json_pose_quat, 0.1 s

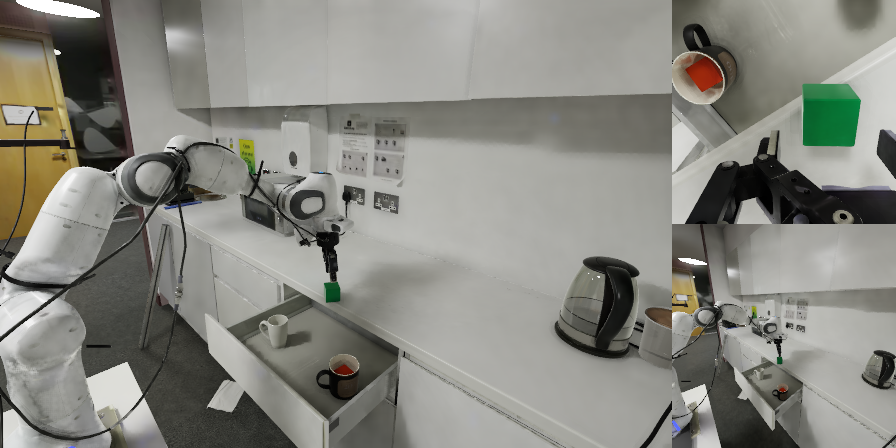R 714 -44 87, 6 -8 -100, 53 85 -4, 76. Camera 48 -762 578, 66 69 -30, 73 -69 1
{"arm": {"position": [0.714, -0.044, 0.087], "rotation": [0.040, 0.274, 0.961, -0.030], "gripper": 0.076}}

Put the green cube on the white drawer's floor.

{"arm": {"position": [0.717, -0.042, 0.059], "rotation": [0.047, 0.262, 0.964, -0.018]}}
